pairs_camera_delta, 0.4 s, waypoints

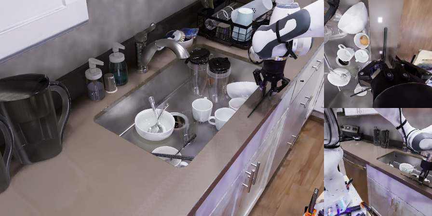R 396 -50 1275, 0 79 61, 80 36 -47, 26. Camera 768, 0 -78 -62

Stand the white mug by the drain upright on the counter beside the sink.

position x=-53 y=-44 z=-1 rotation rx=+2.5 ry=+14.6 rz=+13.8 grip=+1
